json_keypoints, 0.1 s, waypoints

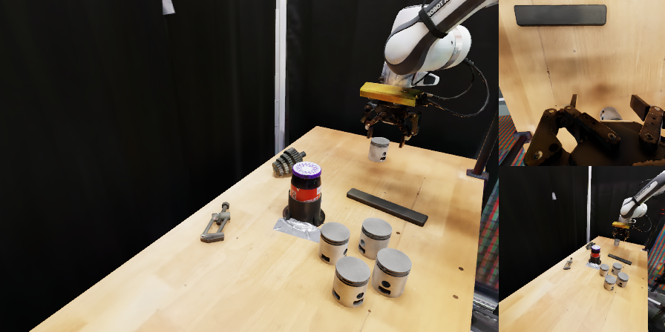R 576 -243 111, 2 0 -100, 99 -11 2, 88. Camera 412 612 475, 53 -69 -48, -80 -60 -3
{"arm": {"points": [573.9, -242.8, 231.0, 522.4, -237.1, 110.1, 629.3, -249.3, 111.9]}}

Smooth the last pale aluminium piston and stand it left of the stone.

{"arm": {"points": [593.9, -275.3, 221.0, 540.3, -271.3, 101.0, 647.3, -279.5, 100.9]}}
